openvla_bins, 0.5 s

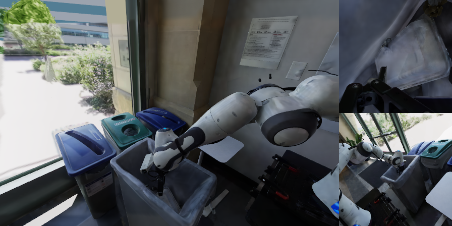R -44 412 746, -6 97 25, 6 -25 97, 89. Camera 698, 6 -90 -44

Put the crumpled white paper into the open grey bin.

134 42 86 141 119 128 255
